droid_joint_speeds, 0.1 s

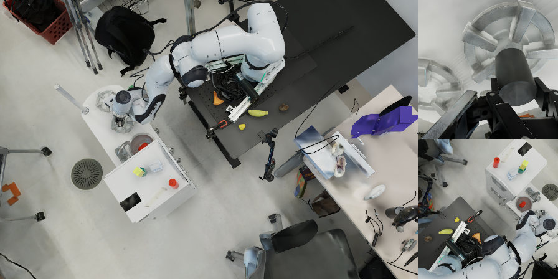R joints -18 93 -1 -53 -7 167 13, 733 -236 344, 31 -14 -94, 40 92 0, 44. Camera 535 456 2027, -11 -18 -98, -85 53 -1

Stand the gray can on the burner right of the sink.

[0.00, 0.01, 0.00, 0.03, 0.00, -0.01, 0.00, 0.95]
